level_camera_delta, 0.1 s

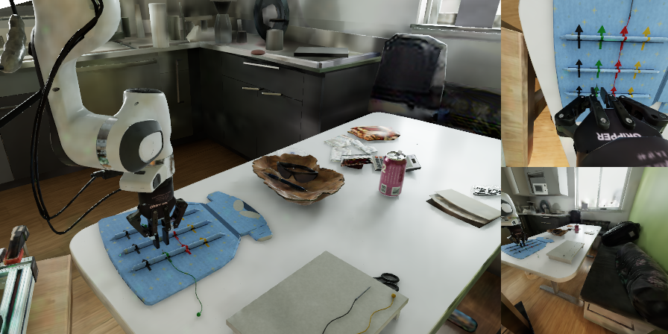R -203 530 709, -1 100 0, 82 1 57, 20. Camera 572, 0 44 90, 100 0 0

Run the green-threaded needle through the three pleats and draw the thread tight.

R505511498500501499499
